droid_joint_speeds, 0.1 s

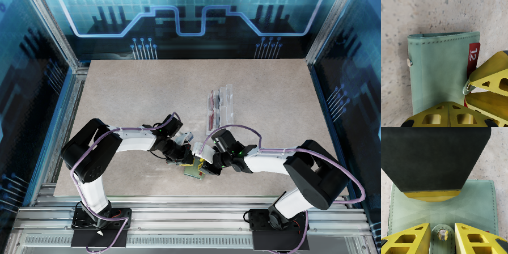R joints 42 87 30 2 -19 -27, 202 -45 30, 17 61 -77, 97 -26 1, 20. L joints -40 104 51 -14 37 -36, 204 -4 28, -17 -65 -74, -15 -73 67, 0. Camera -169 -12 933, 51 1 -86, 1 -100 -1

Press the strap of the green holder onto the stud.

[0.01, -0.10, -0.01, -0.04, 0.03, 0.00, 0.89, 0.00, 0.00, 0.00, 0.00, 0.00, 0.00, 1.00]
